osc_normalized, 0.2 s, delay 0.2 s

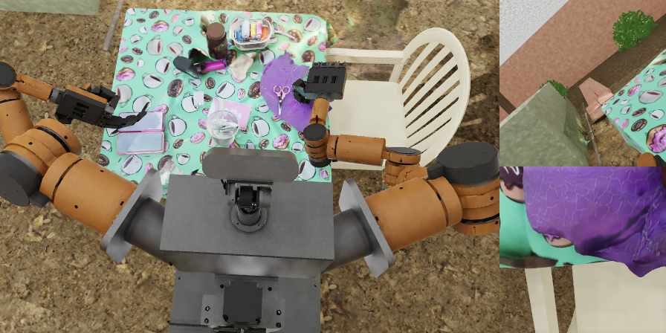R 547 -221 20, -6 -4 -100, -70 72 1, 92, tips -96 -66 155, -134 -161 150, -110 -181 148, -37 -90 42, -19 -109 35. L 431 509 146, 94 0 -35, 1 -100 3, 151, tips -94 46 167, -183 207 115, -160 232 111, -37 91 42, -19 109 34. Camera -300 -7 1375, 37 1 -93, 6 -100 1

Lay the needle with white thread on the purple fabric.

[0.017, -0.004, 0.059, -0.006, -0.015, 0.046, -0.15, 0.000, 0.000, 0.000, 0.027, 0.029, 0.010, 0.027, 0.030, 0.011, 0.000, 0.000, 0.000, 0.000, 0.000, 0.000, 0.000, 0.000, 0.000, 0.000, 0.000, 0.000, -1.00, 0.000, 0.000, 0.000, 0.000, 0.000, 0.000, 0.000, 0.000, 0.000, 0.000, 0.000, 0.000, 0.000, 0.000, 0.000]
